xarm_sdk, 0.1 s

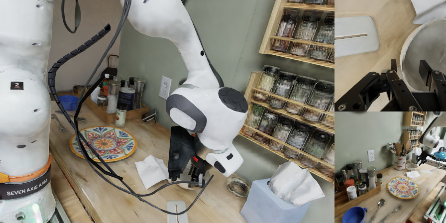R 399 -225 76, 24 27 -93, 65 67 37, 39. Camera -86 -514 513, 68 63 -38, 72 -67 18
arm.set_servo_cartesian([399.3, -225.1, 75.8, 158.6, -0.7, 136.2])
arm.set_gripper_position(375)

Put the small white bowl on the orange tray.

arm.set_servo_cartesian([406.3, -223.0, 48.7, 160.1, -0.1, 136.5])
